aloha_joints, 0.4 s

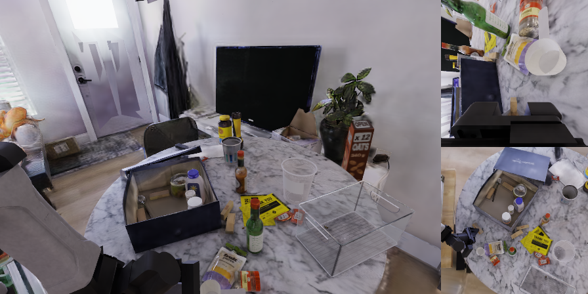R joints -39 101 27 21 -38 33, 294 -81 39, 75 18 -64, -52 -43 -74, 12. Camera 131 -427 554, 67 58 -45, 63 -78 -6
[-0.683, 1.765, 0.466, 0.366, -0.659, 0.573, 0.16]

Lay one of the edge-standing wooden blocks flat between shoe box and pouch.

[-0.683, 1.793, 0.461, 0.394, -0.659, 0.573, 0.00]
